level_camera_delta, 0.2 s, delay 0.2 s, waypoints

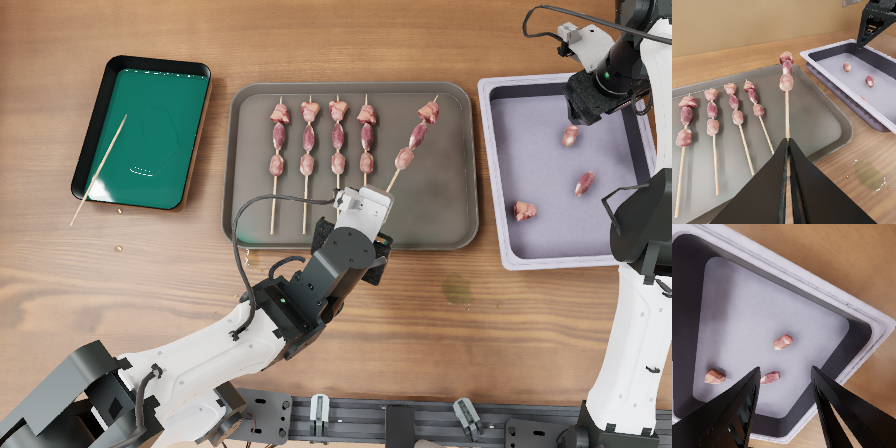R 352 784 423, 1 100 4, 89 -2 45, 52. L 22 771 252, 40 53 75, 89 -5 -45, 3. Camera 880, -4 95 30, 100 4 0

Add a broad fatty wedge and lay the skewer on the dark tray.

R505504498500505500501 L537519527499444503497
